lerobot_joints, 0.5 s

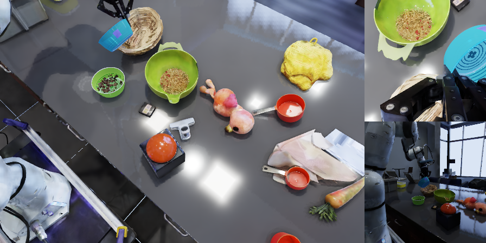R joints -15 19 44 -101 -36 93 -23, 544 116 189, -10 -50 -86, -88 44 -16, 3. Camera 172 -426 723, 34 29 -89, 63 -77 -1
{"j1.pos": -15.3, "j2.pos": 19.4, "j3.pos": 43.8, "j4.pos": -101.5, "j5.pos": -36.2, "j6.pos": 93.0, "j7.pos": -22.7, "grip.pos": 4}

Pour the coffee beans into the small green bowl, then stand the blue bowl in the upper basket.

{"j1.pos": -21.3, "j2.pos": 29.0, "j3.pos": 45.7, "j4.pos": -88.9, "j5.pos": -24.2, "j6.pos": 100.6, "j7.pos": -44.7, "grip.pos": 0}
